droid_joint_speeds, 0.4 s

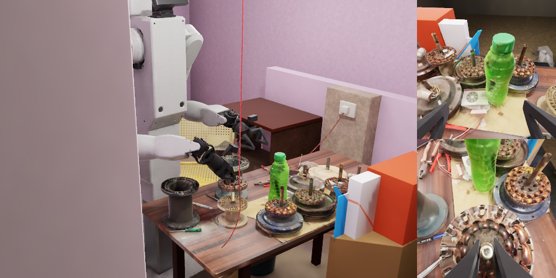R joints -16 -31 39 101 -5 -40 43, 522 -5 204, 25 66 -71, 94 -35 0, 17. L joints -32 5 4 -126 5 27 1, 444 250 255, 93 -1 -38, -2 -100 -1, 89. Camera 1662 -1196 970, -69 64 -34, 68 73 0

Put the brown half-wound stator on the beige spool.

[0.03, 0.03, 0.03, -0.13, 0.02, 0.14, -0.04, 1.00, 0.00, 0.00, 0.00, 0.00, 0.00, 0.00, 0.00, 0.01]
